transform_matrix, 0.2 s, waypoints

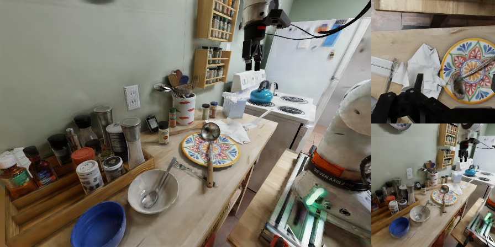R 333 -59 347, -24 6 -97, -2 100 6, 89. Camera 88 565 407, 63 -63 -46, -69 -72 4
matrix: -0.971 -0.022 -0.240 0.333 -0.036 0.998 0.055 -0.059 0.238 0.062 -0.969 0.347; gripper: 0.089

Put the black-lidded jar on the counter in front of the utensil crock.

matrix: -0.987 -0.012 -0.159 0.390 -0.063 0.945 0.320 -0.058 0.146 0.326 -0.934 0.337
